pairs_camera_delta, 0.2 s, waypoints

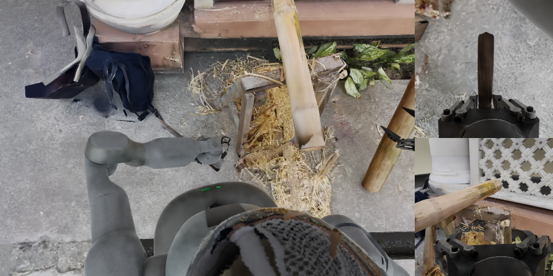R 577 -64 756, -60 -66 46, 78 -61 14, 97. L -26 83 1168, -10 12 99, -65 75 -16, 25. Camera 1263, 0 -27 -96

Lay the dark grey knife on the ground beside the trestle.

L: position x=+1 y=+1 z=-2 rotation rx=-0.1 ry=+0.1 rz=+0.4 grip=-25
